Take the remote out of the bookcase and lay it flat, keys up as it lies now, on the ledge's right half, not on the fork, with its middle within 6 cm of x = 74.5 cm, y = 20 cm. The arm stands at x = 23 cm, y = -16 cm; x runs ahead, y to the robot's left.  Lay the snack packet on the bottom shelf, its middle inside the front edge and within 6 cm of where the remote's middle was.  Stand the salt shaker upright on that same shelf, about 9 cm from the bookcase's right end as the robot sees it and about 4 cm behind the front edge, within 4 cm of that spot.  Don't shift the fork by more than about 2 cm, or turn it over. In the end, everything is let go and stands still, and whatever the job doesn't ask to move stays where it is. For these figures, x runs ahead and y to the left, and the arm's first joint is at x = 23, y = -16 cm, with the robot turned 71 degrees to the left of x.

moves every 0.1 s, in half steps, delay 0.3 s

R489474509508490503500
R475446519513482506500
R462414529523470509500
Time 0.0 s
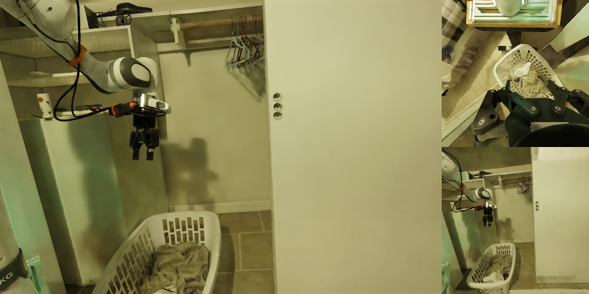C513 R426553431489595471424511564087e383442352

R449388533529464510500
R441376530531460510500
R440372526533460513500
R440374524533460513500
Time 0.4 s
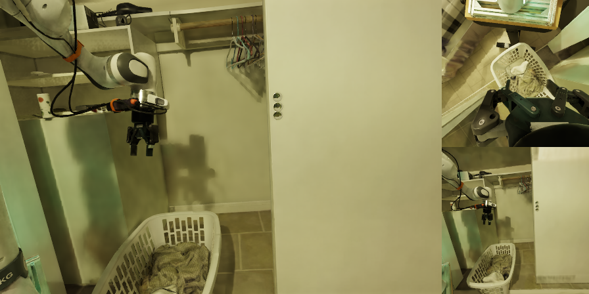C513 R424548434489596476418505557087e381442350

R444378523530458514500
R446382523530458514500
R446386525530458514500
R446386525530458516500
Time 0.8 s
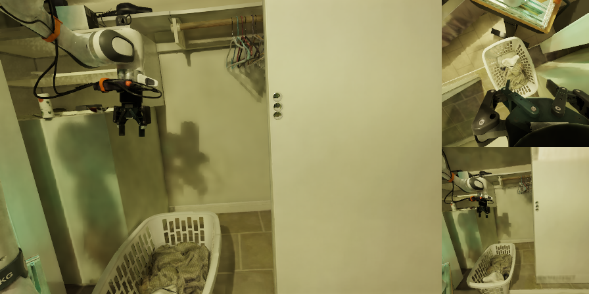C513 R416531440488599490408493539087e374441341

R446386525530458516500
R444386527530456516500
R444388527530456514500
R440394528530456514500
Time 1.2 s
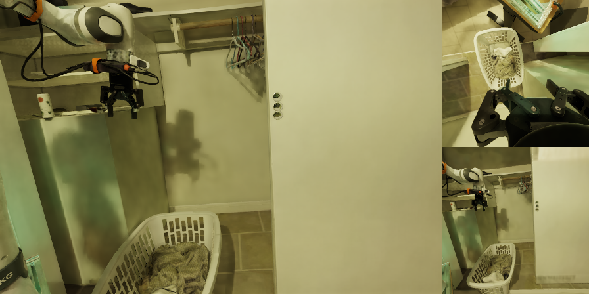C513 R409515445483598502403483517087e371442335

R435398529530456514500
R429406531530456514500
R427412530530456514500
R421420529528456514500
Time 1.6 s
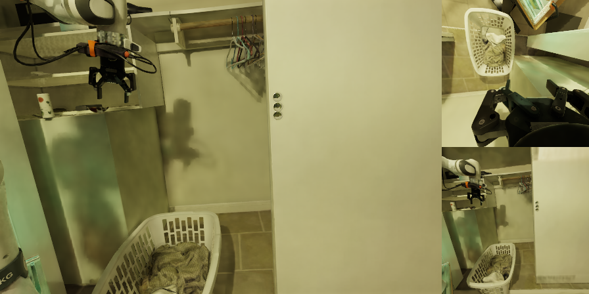C513 R401500451475596513403476493087e371442331

R419426529528456514500
R415434531528458514500
R413442530528458514500
R436458523523468511500
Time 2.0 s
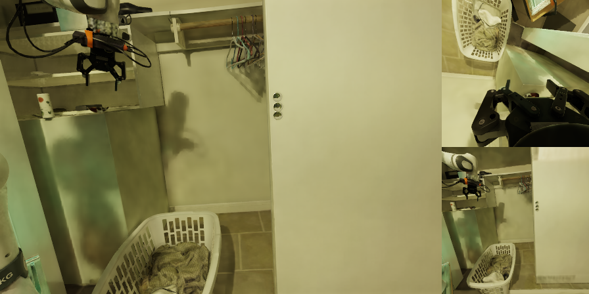C513 R390488456466592522409474469087e372442330

R436466527523468511500
R431470533525468511500
R441474532523474509500
R434480537525472510500
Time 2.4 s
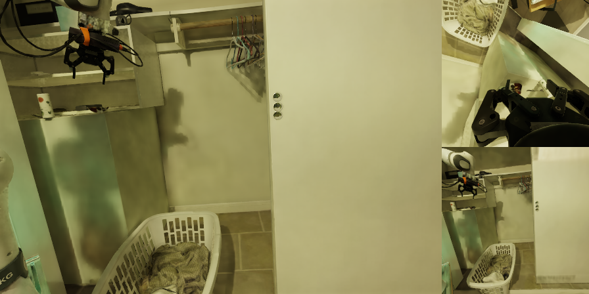C513 R378481460457587525418474450087e373442329

R426482540527470510500
R434488537523474509500
R428494536523474509500
R422498538525472510500
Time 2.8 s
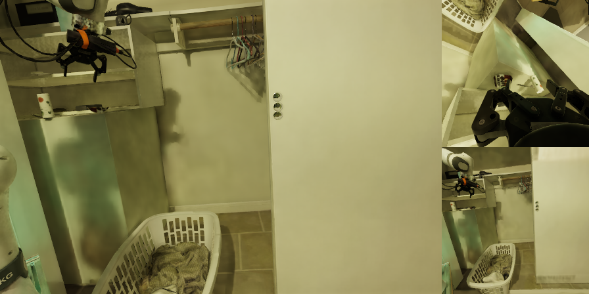C513 R368478463449582527427476436087e373442330

R427500534523474509500
R420504535525474510500
R416506537525472510500
R423506534523474509500
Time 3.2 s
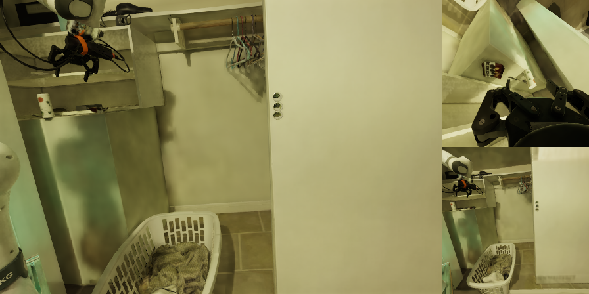C513 R357477467442577527438480424087e375442331

R421506533523474509500
R427504532523476509500
R431502531523478509500
R444502529519482507500
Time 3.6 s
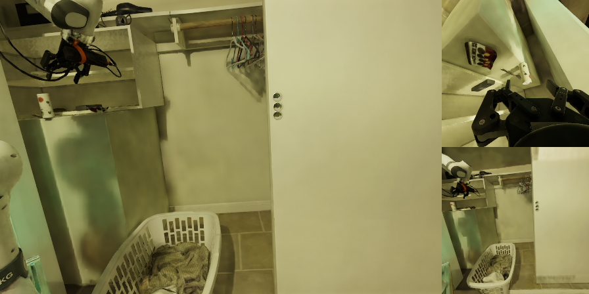C513 R345478471435571526450486414087e375441334

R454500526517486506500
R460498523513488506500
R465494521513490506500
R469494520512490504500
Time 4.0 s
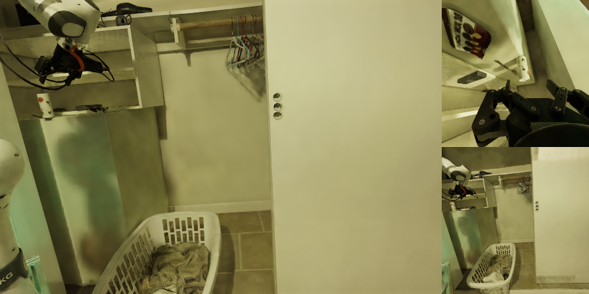C513 R335479474430567525461492408087e376441337

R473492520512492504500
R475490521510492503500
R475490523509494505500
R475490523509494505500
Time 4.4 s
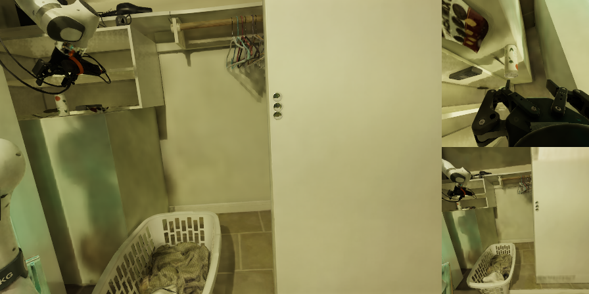C513 R331480475427565523466495406087e376441339

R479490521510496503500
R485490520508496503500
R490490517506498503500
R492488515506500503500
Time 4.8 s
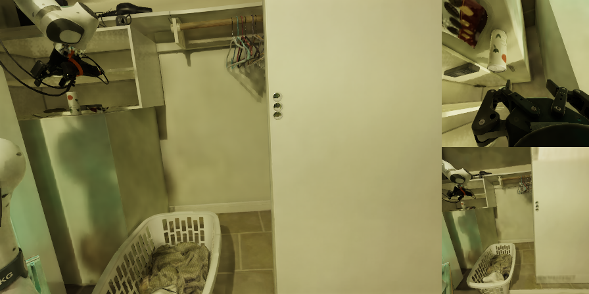C513 R328480476426563522469497405087e376441341

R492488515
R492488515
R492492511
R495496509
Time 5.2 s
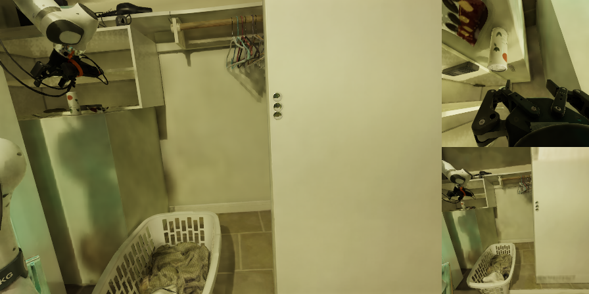C513 R328480477426563523470498405087e376441341

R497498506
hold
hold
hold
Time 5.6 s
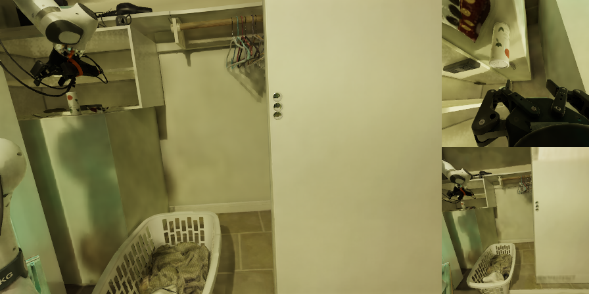C513 R327479478425562524469500405087e376441342

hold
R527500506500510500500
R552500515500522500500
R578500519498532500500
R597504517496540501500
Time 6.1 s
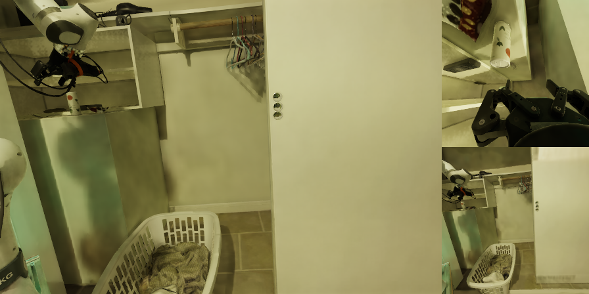C513 R327479479425562524469500405087e376441342

R582506505496534501500
R581518501496536499500
R581530501496538499500
R562530492496530499500
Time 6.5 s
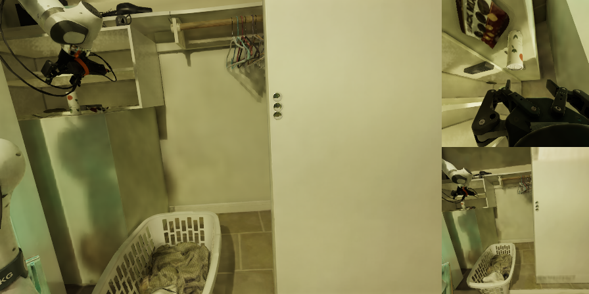C513 R336478485429561535457501410087e377441342

R529550492496520501500
R499566496496512501500
R482574500496508499500
R464576511
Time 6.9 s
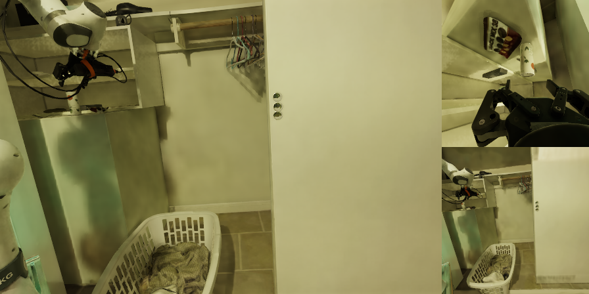C513 R345481489435561545444501417087e376441340

R455570522
R466550515498502500460
R483532508498500500460
R498516500500500500460
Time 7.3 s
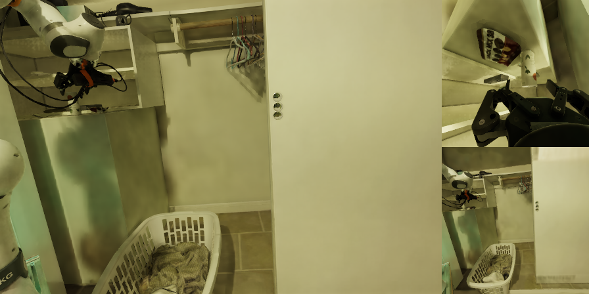C513 R342490491436561547441500419087e376441341

R505504497502500500460
R505500495502502500460
R505500493500502500460
R505502493500500500460
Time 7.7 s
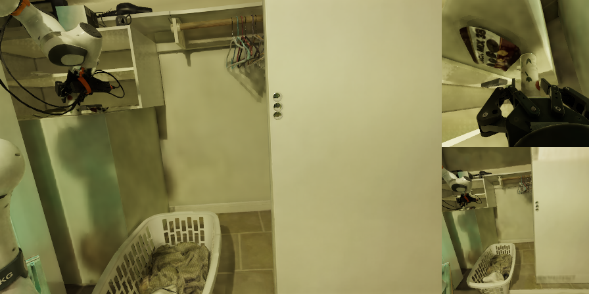C513 R338495493436562546441499419060e376441344

R505502493500500498460
R505502493500500498460
R505502493500500500460
R505502493
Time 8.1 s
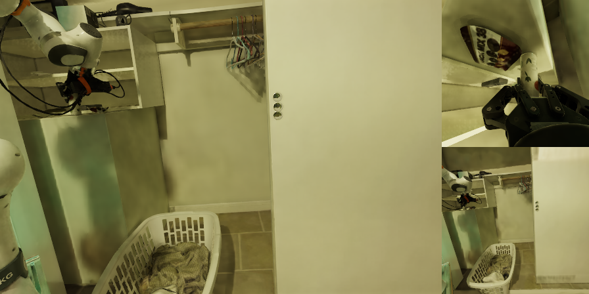C513 R339495493436561546441499419041e376441344

R503502492
R503502492
R501502494
R501482496
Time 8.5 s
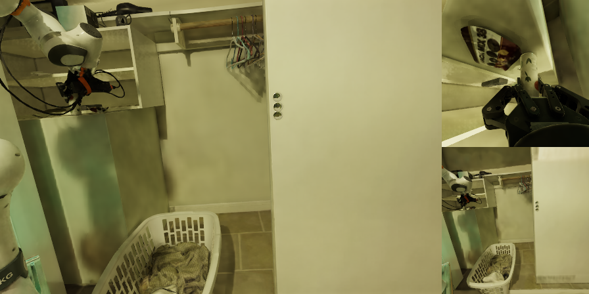C513 R339495493436561547441500419041e376441344

R500462498
R498430500
R498402500
R496396501
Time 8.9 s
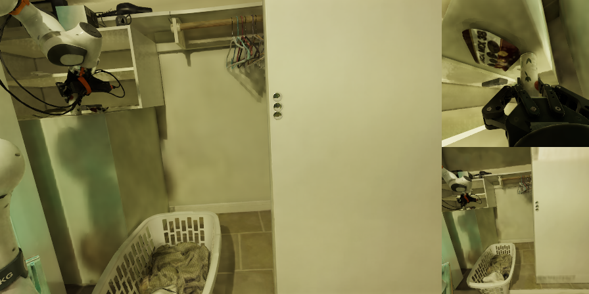C513 R339494492436561547441500420041e376441343

R498400502
R499432504494500499490
R501460506494500499490
R501480506492498499490
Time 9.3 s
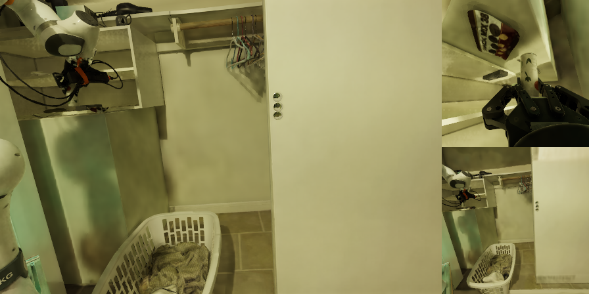C513 R339484491436560548440501420041e375441341

R501490506492498499490
R503490508492498499490
R503488508494498499490
R501488510
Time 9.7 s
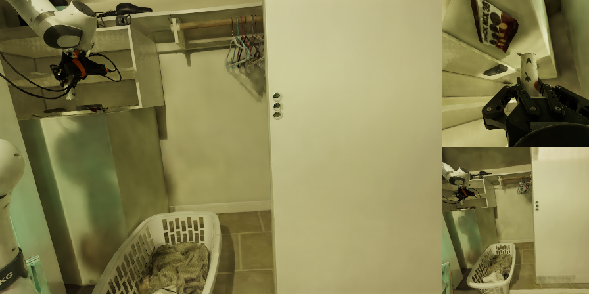C513 R339478491436560549440502420041e375441340

R498492512
R499498510
R497502508
R497502504
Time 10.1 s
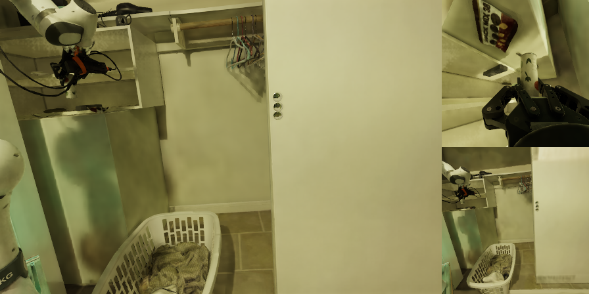C513 R339477491436561547441500420041e375441340

hold
hold
R499498496
R499500496
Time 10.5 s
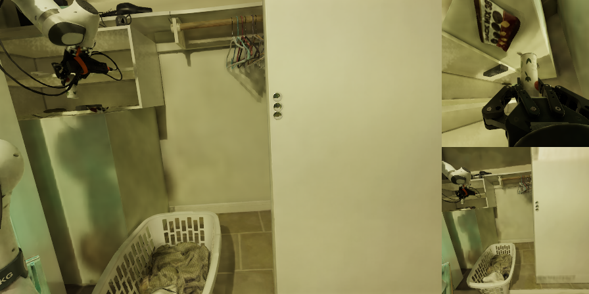C513 R339477493436561546441499419041e376441342

R499500496
R501500496
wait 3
R517500506500516498490
R534498519500530498490
R548500529500544498490
R554502530500550498490
R557506528502554500490
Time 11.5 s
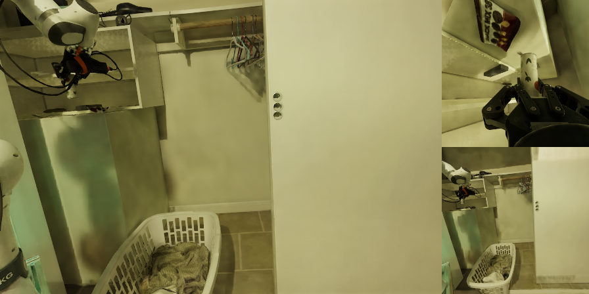C513 R340477493437562548439499421041e375441342

R557506528502554500490
R557508526502554500490
R559508526500554498490
R559506526500554498490
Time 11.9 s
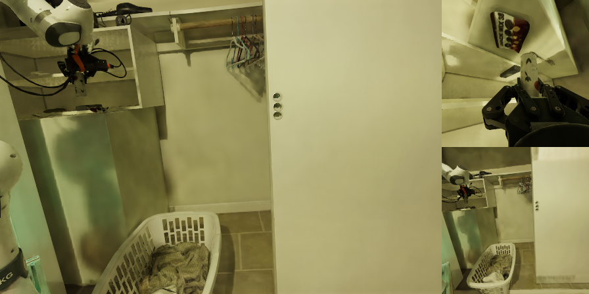C513 R347475499450562561422499437041e374441341

R559504526502554498490
R559504528504554501490
R560504531504554501490
R562506537504554501490
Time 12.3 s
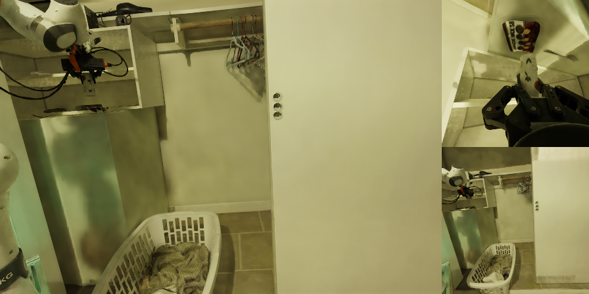C513 R356476504468563571409499459041e372441341

R561506543504552501490
R558510561504548503490
R552510580506542503490
R541504582507530505490
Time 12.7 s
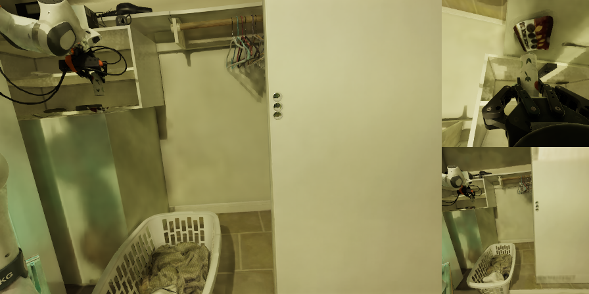C513 R365476508489563577401501486041e369442343

R527504595507516507490
R516506603507506509490
R509510612507500509490
R504518616507498509490
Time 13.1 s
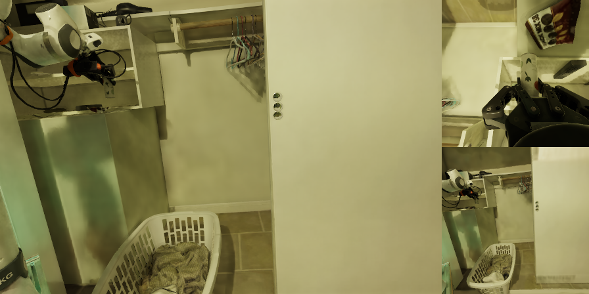C513 R373480515509564577400504508041e369443350

R501524609505496511490
R496526598503496510490
R488526585499494510490
R483520566499496508490
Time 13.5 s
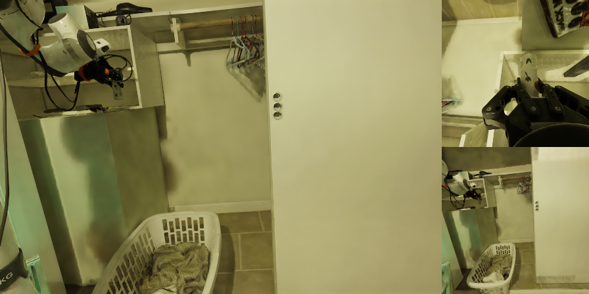C513 R377482528512562578401504512041e380444362

R483520552499496506490
R482522542
R483522534
R484524530
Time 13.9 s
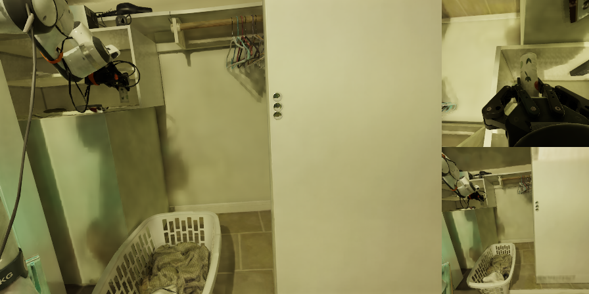C513 R378485538509562578401501511041e390449372

R484522528
R484522528
R484522526
R484522526
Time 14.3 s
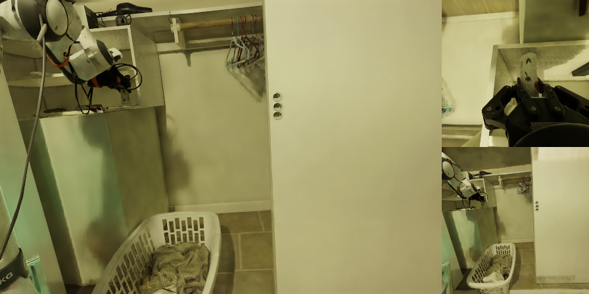C513 R378488541508561578401500510041e392451376

R483518520
R483514518
R482510514
R482508512
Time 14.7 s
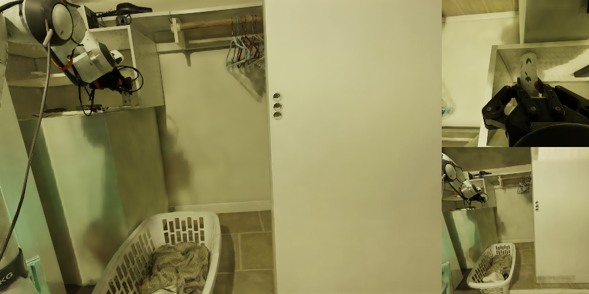C513 R378490543508562578401500510041e393452378

R482508512
R484510512
R484510510
R491508509
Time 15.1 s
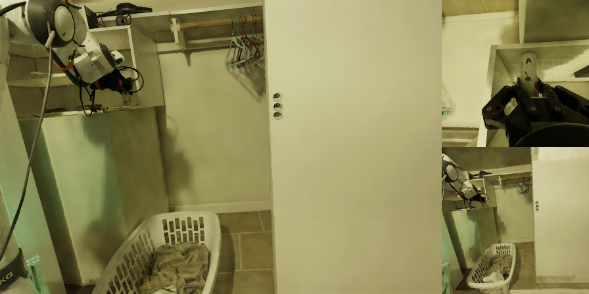C513 R378490544508561578401499510041e393453379

R497504506
hold
hold
hold
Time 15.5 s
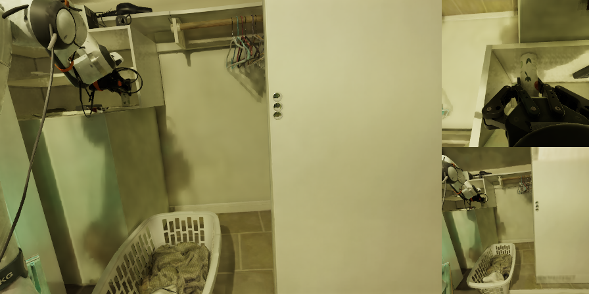C513 R376491545507562578400499510041e393453380

hold
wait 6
R500502498500500500528
R500502498500500500528
R500502498500500500528
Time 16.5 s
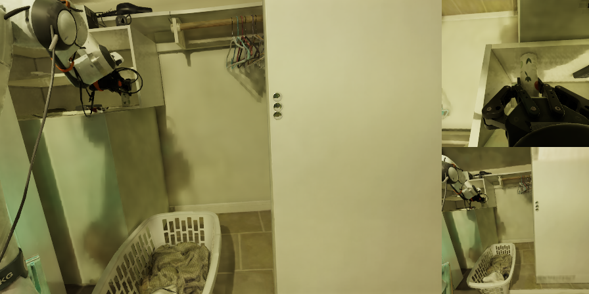C513 R376491545507562578400499510041e393453381

R500502498500500500522
R500498498500500498512
R499496496
R499496496
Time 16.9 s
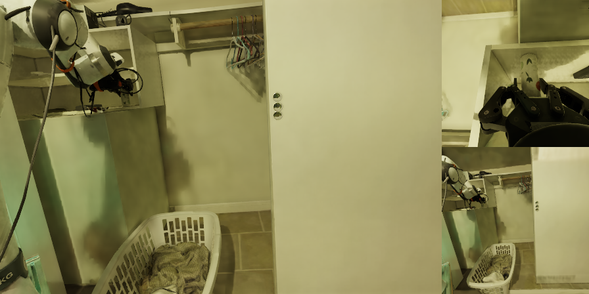C513 R376491545507562578400499510061e393454381

R499496496
R499496496
R499496496
R501496496
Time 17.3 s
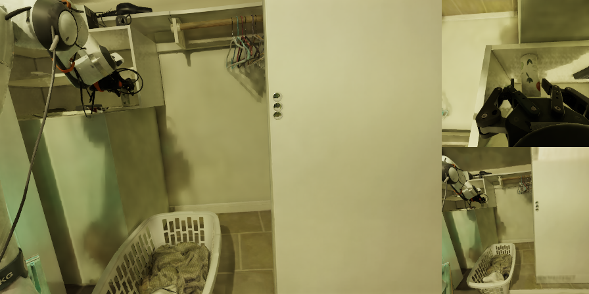C513 R376492545507562578400500509069e393454381

R501496496
R501496496
hold
R498496469
R496492441
R488488413
R482484397
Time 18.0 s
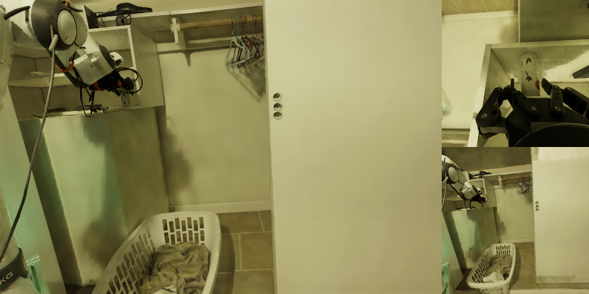C513 R376491545507562579400500509069e392453380

R479486392500498500500
R457494419498494498505
R438502451499492496505
R422506479498488498500
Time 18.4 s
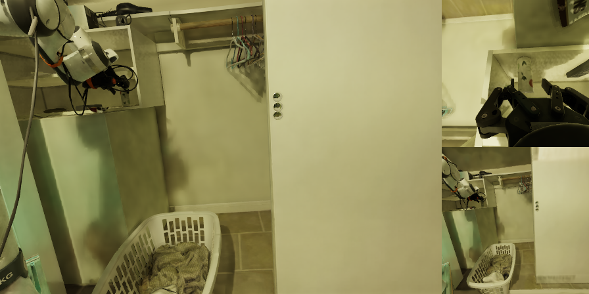C513 R373488536507562578401498510069e388449372

R415508504500488502500
R410508520500488502500
R407508531497488504500
R401506541497486506507
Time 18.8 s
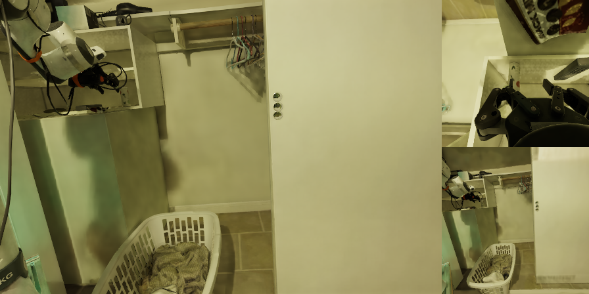C513 R364487528506562578400501507074e381445364

R400502549497486506507
R402500553497486506505
R403502555497488508500
R409502556497488508500
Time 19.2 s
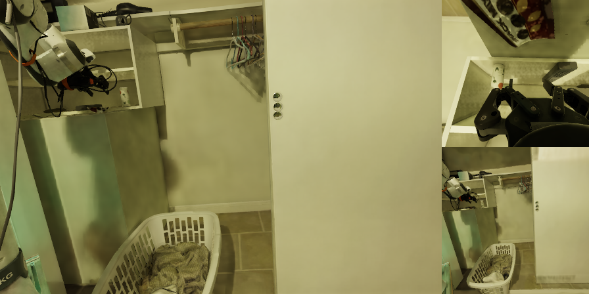C513 R350489528503563578400503502078e381446367

R420502554497490508500
R433504549497490506500
R456502542499494506500
R463502537499494506506
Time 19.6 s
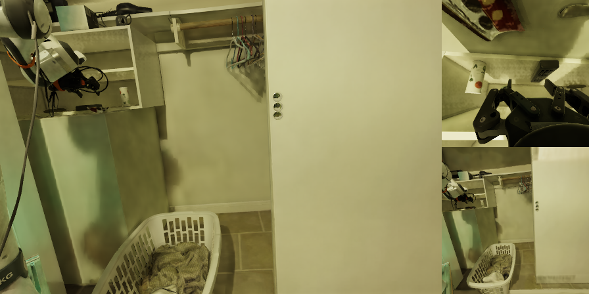C513 R337489532499564577400502496080e382449374

R467502534499496504506
R467502532497496504505
R470502530
R472500530497496504500
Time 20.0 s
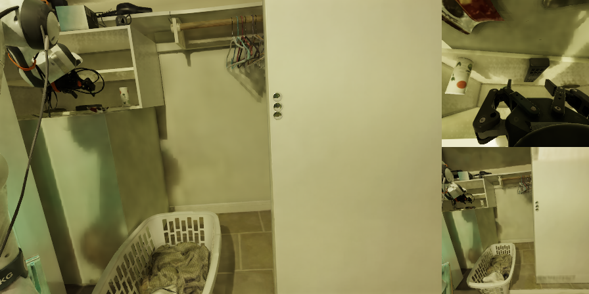C513 R330490535496564577400501493084e383452380

R476502529
R476502529
R476504529
R482504526
